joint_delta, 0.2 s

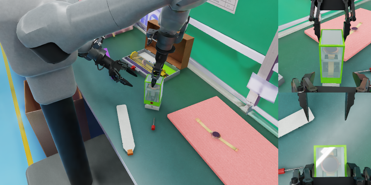R joints 56 58 -109 103 34 -4 -53, 403 -106 153, -11 13 -99, 71 70 1, 58. L joints -11 -45 95 -131 -70 0 -50, 333 -39 142, 59 -60 -53, -71 -70 0, 77. Camera -64 -776 793, 38 65 -66, 87 -50 0

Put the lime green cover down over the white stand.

R481506495493492499514485
